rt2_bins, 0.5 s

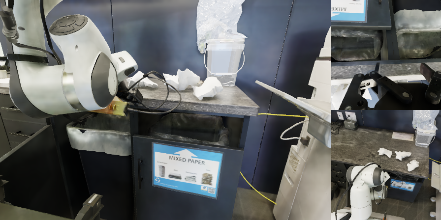R 571 27 -15, 76 9 -64, -7 100 7, 88. Camera 35 -250 151, 93 21 -31, 23 -97 2

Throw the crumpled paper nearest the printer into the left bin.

0 138 81 145 127 123 117 0
